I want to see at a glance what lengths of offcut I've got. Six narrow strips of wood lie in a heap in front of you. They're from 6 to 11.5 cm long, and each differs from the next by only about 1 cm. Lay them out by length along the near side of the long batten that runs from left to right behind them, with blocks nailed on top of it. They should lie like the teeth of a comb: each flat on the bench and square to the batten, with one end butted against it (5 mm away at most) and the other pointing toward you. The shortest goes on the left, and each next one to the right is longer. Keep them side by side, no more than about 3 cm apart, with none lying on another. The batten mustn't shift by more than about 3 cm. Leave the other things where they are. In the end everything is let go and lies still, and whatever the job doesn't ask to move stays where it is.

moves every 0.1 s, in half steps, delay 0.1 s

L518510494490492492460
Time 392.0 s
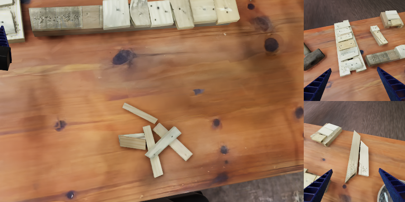C577 R608666355467561572591499542104e644640245 L453666305507560580600499492104e461650194

L536520485479484483460
L557520484478484481460
L562524481478482481464
L564526479477482483476
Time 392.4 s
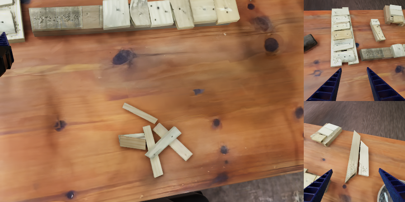C577 R608666355467561572591499542104e644640245 L462671300505572569599485507044e464652199

L564526479477482483490
L565526481479480485500
L563526481479480485500e507502526
L566526480479480485500e498496526
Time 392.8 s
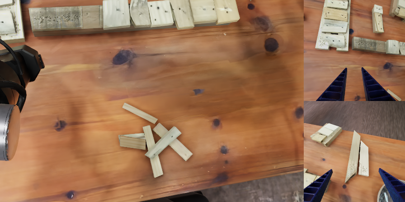C577 R608666355467561572591499542104e644640245 L475678296505582557593476527034e469654205

L560528476476478489500
L564528477478478489500
L566528480478478489500e503496533
L564530477476476489500e457474536
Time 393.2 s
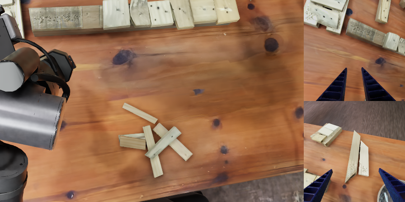C577 R608666355467561572591499542104e644640245 L488684290504590542584474548034e470653212

L558530478477476493500
L557532475477476495500
L558530476477476495500e472464555
L556530477476476497500e483466560
